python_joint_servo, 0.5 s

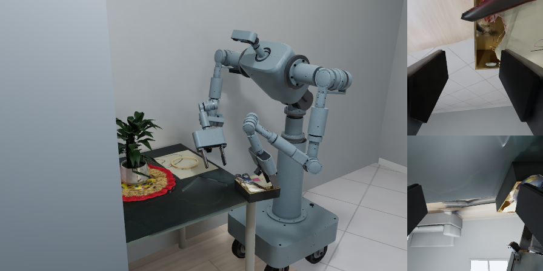R joints -31 95 -148 108 19 -80 -13, 405 69 116, 14 63 -76, -98 22 0, 87. L joints -146 -86 125 -119 -29 146 -39, 273 326 89, -41 10 -90, -24 -97 0, 51. Camera 1384 1421 873, -52 -78 -34, -83 56 0
right.servo_j([-0.548, 1.661, -2.580, 1.883, 0.332, -1.392, -0.233])
right.gripper.move(0.087)
left.servo_j([-2.542, -1.506, 2.175, -2.072, -0.511, 2.544, -0.687])
left.gripper.move(0.051)

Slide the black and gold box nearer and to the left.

right.servo_j([-0.545, 1.666, -2.581, 1.876, 0.337, -1.397, -0.230])
right.gripper.move(0.086)
left.servo_j([-2.546, -1.510, 2.174, -2.072, -0.512, 2.548, -0.689])
left.gripper.move(0.050)
